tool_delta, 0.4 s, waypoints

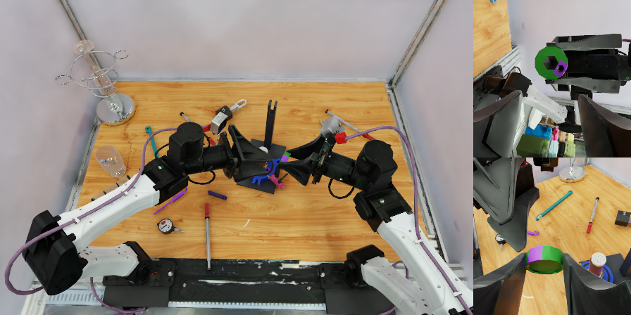R 110 664 381, -90 3 44, 44 13 89, 38. L 49 662 371, 93 20 30, 20 -98 4, 55. Camera 962, -2 86 50, 100 2 0

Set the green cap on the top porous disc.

R519497500502506495462 L502517504496500503501
